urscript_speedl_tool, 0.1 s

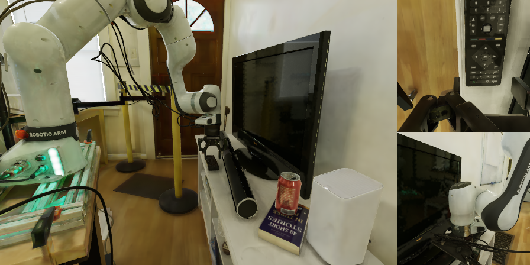R 66 372 874, 2 99 -13, 100 -1 8, 65. Camera 433, 0 27 96, 100 0 0

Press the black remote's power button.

speedl(in_tool([-0.026, -0.007, 0.006, 0.02, 0.06, -0.01]), a=5)
rq_move(65)
